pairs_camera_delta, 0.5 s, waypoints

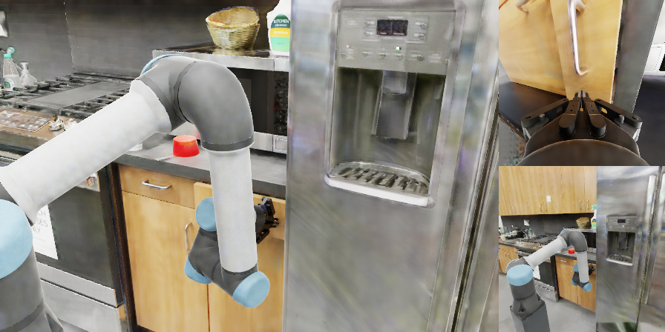R 65 155 1218, 52 18 84, 28 -96 3, 1. Camera 496, 0 -93 -37

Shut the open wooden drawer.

position x=+18 y=-8 z=+36 rotation rx=+3.7 ry=+1.3 rz=-2.3 grip=-1
